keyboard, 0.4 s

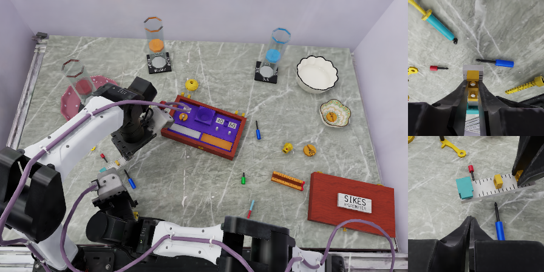R -206 785 192, -43 32 84, 89 0 45, 0. L -174 771 277, 0 100 -1, 67 0 -75, 13. Camera 851, 4 92 40, 100 -5 0

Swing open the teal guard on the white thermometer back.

R> a2 r1 w5 L> x13
